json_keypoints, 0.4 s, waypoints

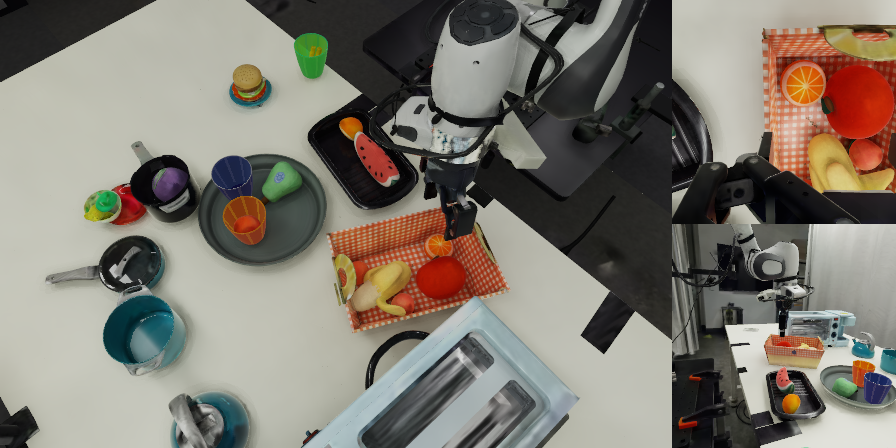R 486 183 153, 7 15 -99, 47 87 16, 84. Camera 849 324 811, -31 -34 -89, -73 68 0
{"arm": {"points": [477.8, 164.8, 271.1, 461.3, 137.6, 144.2, 510.2, 228.1, 161.3]}}

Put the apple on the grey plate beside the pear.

{"arm": {"points": [497.4, 213.3, 245.2, 484.9, 186.0, 118.0, 531.7, 276.8, 136.2]}}
